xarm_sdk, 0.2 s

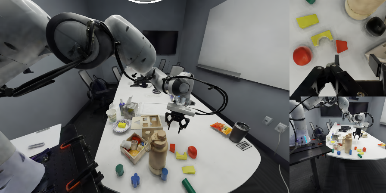R 634 -239 152, -30 -8 -95, -33 94 3, 58. Camera 221 -412 597, 62 64 -45, 72 -70 -1
arm.set_servo_cartesian([634.4, -239.0, 151.6, 178.2, -18.3, -160.1])
arm.set_gripper_position(558)

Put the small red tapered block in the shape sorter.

arm.set_servo_cartesian([641.4, -250.5, 125.4, 177.7, -19.6, -157.5])
arm.set_gripper_position(561)
